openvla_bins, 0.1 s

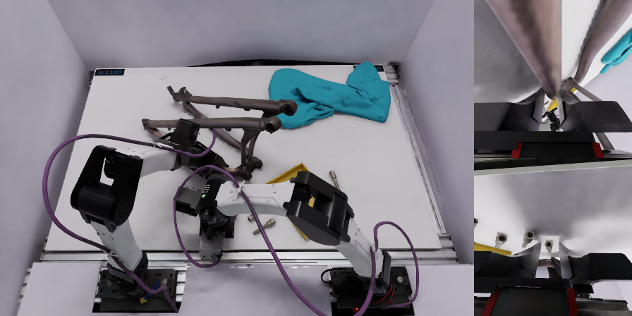R -48 154 999, 3 35 94, -100 -4 5, 41. L -48 32 1056, 46 13 88, 51 -85 -14, 28. Camera 953, -2 -51 -86

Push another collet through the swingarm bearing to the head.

127 128 128 130 126 127 0 128 128 128 128 128 128 0
